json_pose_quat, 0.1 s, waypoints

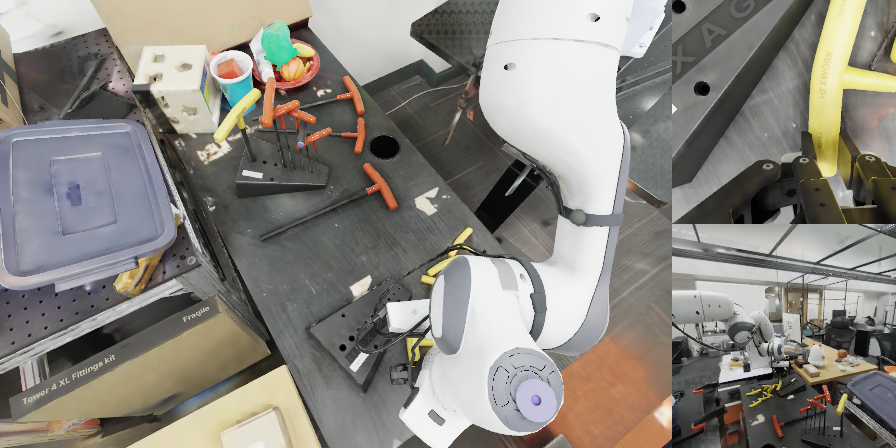R 661 200 18, -4 -14 -99, -79 61 -5, 19. Camera 808 145 706, -30 -33 -89, -74 67 0
{"arm": {"position": [0.661, 0.200, 0.018], "rotation": [0.049, 0.439, -0.895, 0.054], "gripper": 0.019}}

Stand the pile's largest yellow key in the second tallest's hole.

{"arm": {"position": [0.664, 0.205, 0.047], "rotation": [0.048, 0.439, -0.896, 0.051], "gripper": 0.000}}
